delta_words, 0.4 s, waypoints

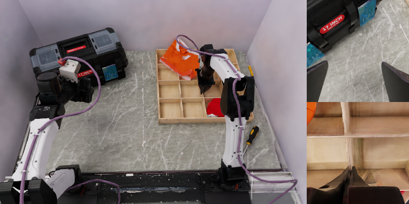R 265 905 622, 0 99 13, 100 0 3, 3. L -273 725 511, 24 42 87, 96 0 -27, 89. Camera 949, 2 85 52, 100 -2 0

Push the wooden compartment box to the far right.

R right 4 up 7 away 15 tipaway 2 ccw 2 close 3 L right 0 tipaway 0
